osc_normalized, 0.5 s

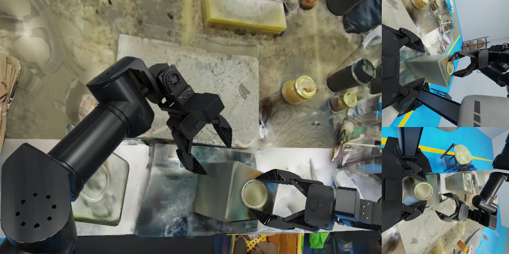R 285 -135 263, 22 63 -74, 94 -34 -1, 64. L 366 -76 205, -65 -62 -44, -68 73 -1, 84. Camera 321 201 894, 18 -29 -94, -7 -96 29

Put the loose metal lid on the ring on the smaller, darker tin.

[0.003, -0.001, 0.023, -0.001, -0.014, -0.010, -0.61, -0.001, -0.002, 0.004, -0.004, 0.002, -0.002, -0.81]
